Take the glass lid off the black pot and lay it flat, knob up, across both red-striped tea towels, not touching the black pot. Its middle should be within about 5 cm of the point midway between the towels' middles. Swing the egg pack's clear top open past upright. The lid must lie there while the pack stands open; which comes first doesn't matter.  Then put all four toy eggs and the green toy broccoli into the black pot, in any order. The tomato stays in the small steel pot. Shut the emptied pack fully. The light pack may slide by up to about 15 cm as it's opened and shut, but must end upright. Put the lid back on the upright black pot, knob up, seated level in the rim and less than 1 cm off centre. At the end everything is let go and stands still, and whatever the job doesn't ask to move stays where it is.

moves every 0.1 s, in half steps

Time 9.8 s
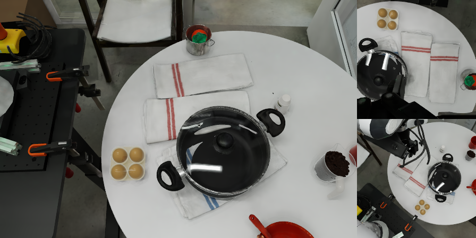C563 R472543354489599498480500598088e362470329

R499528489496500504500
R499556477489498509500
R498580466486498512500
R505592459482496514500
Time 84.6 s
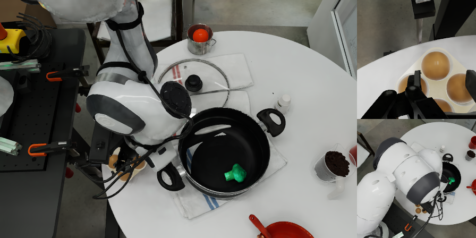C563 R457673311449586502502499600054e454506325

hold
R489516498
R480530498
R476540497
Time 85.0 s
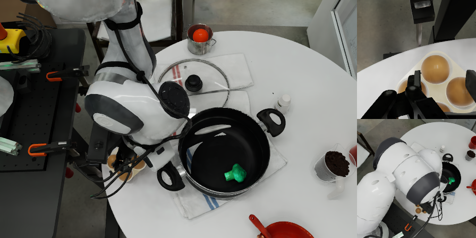C563 R455673311449586502502499600054e454506325

R477548495
R483550495
R487550496
R493546496
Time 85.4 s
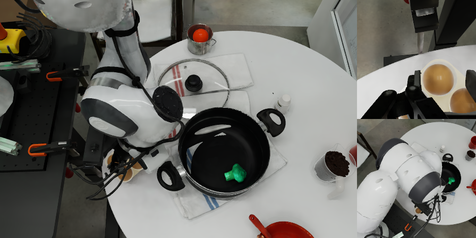C563 R452676311448585501502500600054e456509325

R496544499
R499542499
R500542500
R503538500
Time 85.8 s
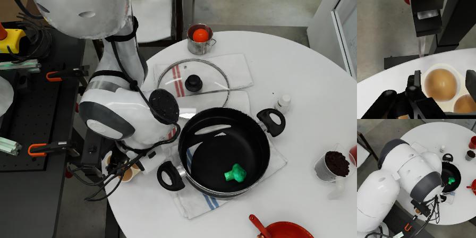C563 R450679310448585501502500600054e457511324

R506534500
R508530500
R510528501
R509524502
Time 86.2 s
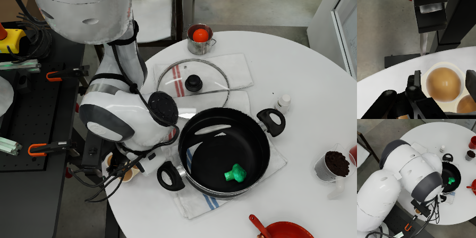C563 R450681310449586501502500600054e458513324

R504518504
R504510504
R502502504501502499460
R502496504501502499460
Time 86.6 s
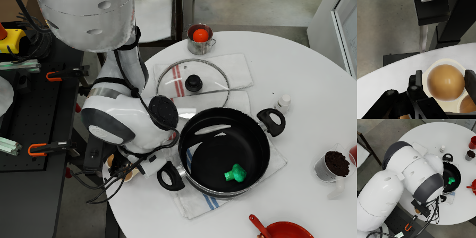C563 R451683310449586501503500600047e459515323

R502496504501502499460
R499500507500500500460
R497500506500500500461
R497498503500498500461
